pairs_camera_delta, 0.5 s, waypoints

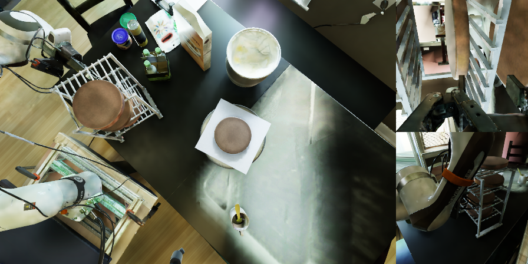R -389 -192 736, 74 67 9, -9 -4 99, 55. Camera 968, -4 -11 -99

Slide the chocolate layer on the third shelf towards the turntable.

position x=-34 y=-42 z=+58 rotation rx=-2.2 ry=+0.1 rz=-0.1 grip=+1
